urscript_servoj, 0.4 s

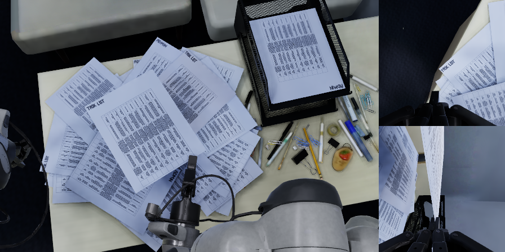R joints 45 17 29 -149 -86 84 74, 351 -61 185, 92 -39 -5, 5 -1 100, 1. L joints 15 -2 -6 -139 0 136 -15, 471 385 172, 0 -1 -100, 39 -92 0, 0. Camera 145 4 1261, 27 -7 -96, -27 -96 0
servoj([0.7779, 0.3029, 0.5039, -2.6050, -1.4977, 1.4639, 1.2891]) # right
rq_move(251) # right
servoj([0.2645, -0.0375, -0.0975, -2.4219, 0.0018, 2.3697, -0.2554]) # left
rq_move(255) # left

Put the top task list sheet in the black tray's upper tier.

servoj([0.7088, 0.2333, 0.4441, -2.6646, -1.5141, 1.4984, 1.2907]) # right
rq_move(255) # right
